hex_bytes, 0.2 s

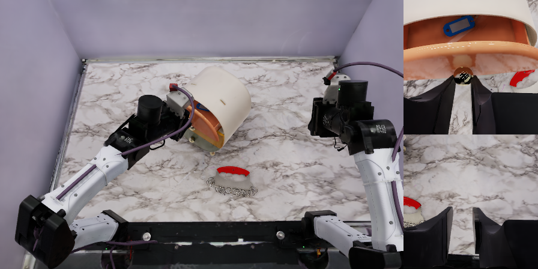R 325 695 427, -3 72 70, 100 0 4, 26. L -48 743 470, 62 42 66, 73 0 -68, 22. Camera 965, 0 87 49, 100 0 0

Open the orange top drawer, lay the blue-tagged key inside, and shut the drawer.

78F8B98047A07FD87BB6081F7FE842800800800FFF
